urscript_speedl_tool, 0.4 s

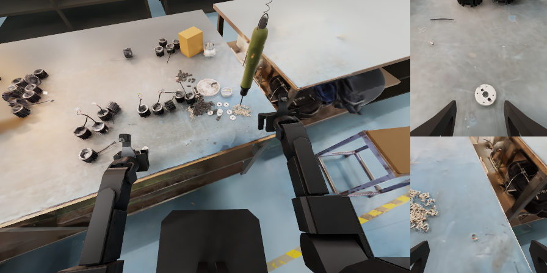R 273 507 394, 4 54 84, 99 -14 4, 99. L -255 543 244, -5 65 76, 100 1 6, 48. Base. Camera 572, -1 87 50, 100 1 0

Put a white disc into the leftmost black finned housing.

speedl(in_tool([0.000, 0.000, 0.000, 0.00, 0.00, 0.00]), a=5) # right
rq_move(2) # right
speedl(in_tool([-0.003, 0.003, 0.002, -0.01, -0.01, 0.00]), a=5) # left
rq_move(134) # left
set_base([0.000, 0.000, 0.000])
